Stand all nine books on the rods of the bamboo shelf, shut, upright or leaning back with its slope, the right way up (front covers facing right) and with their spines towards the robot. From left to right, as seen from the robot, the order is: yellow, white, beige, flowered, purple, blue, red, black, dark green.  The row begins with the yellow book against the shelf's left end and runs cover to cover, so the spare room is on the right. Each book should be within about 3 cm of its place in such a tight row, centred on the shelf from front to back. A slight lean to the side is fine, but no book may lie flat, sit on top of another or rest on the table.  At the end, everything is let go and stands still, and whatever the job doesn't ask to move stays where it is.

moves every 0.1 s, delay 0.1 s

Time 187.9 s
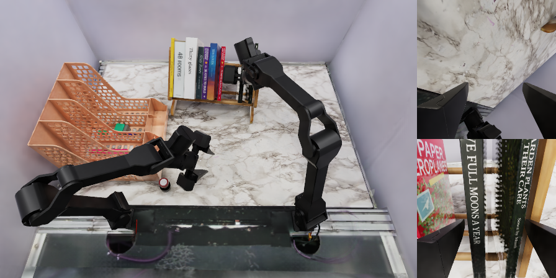C560 R538666409506576565600498493061 L504685327568569526533440573060

R500500500500500500460
R500500500500500500467
R501499500500501500475
R501499500500501500476
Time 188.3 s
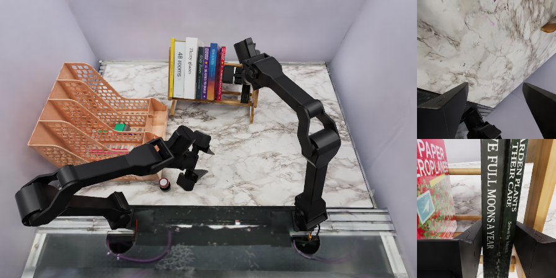C560 R537666410505575566600498494025 L504685327568569526533440573060

R500499500500500500476
R500500500500500500476
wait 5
R498495500
R495490500
R487491501
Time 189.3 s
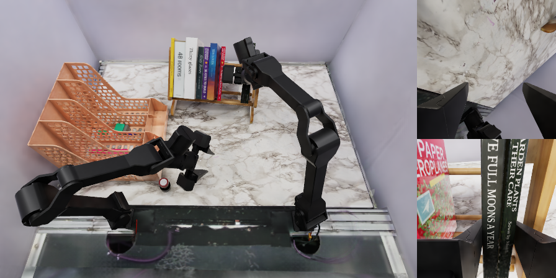C560 R537666410506576565600498493025 L504685327568569526533440573060

R481494501
R478497502
R478497503
R478496503501499502490
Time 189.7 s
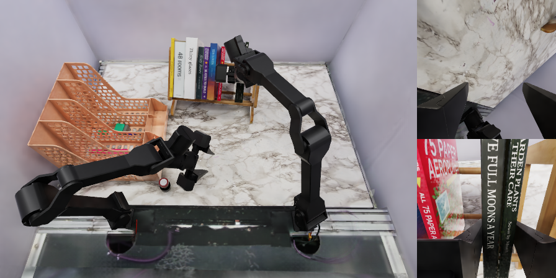C560 R530665410507577564600497493024 L504685327568569526533440573060

R478497502
R479496502
R480496502
R484496502
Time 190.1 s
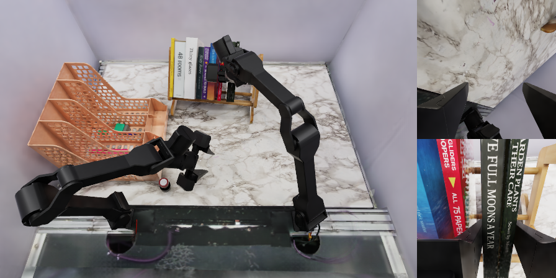C560 R522665411506577564600497494024 L504685327568569526533440573060

R487497502
R492500501
R495502501
R497501501501500501514
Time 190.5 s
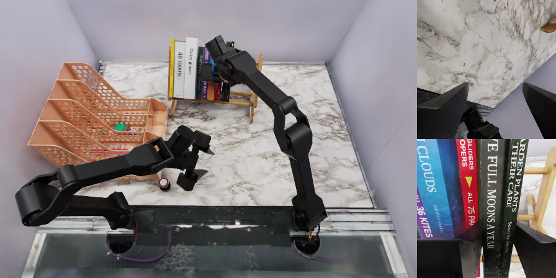C560 R518666411506576564600497494024 L504685327568569526533440573060

R498499500501500501511
R498499500500499501511
hold
hold
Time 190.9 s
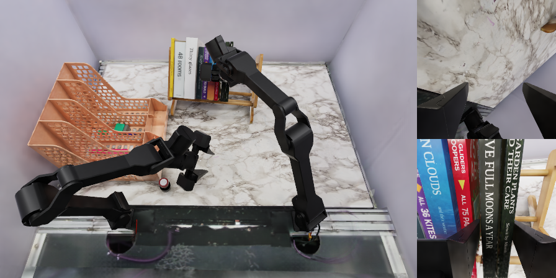C560 R518665411505575566600499494033 L504685327568569526533440573060

hold
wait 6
R500496495
R499494490
R499488480
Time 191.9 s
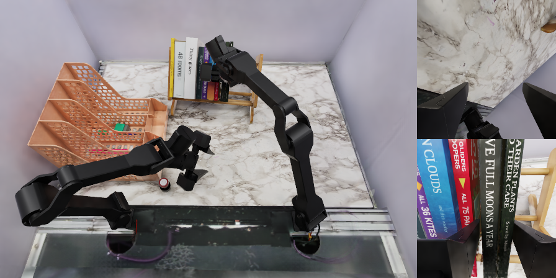C560 R518665411504576565600499494034 L504685327568569526533440573060

R500484474
R506484467
R513487464
R523495465500501499518
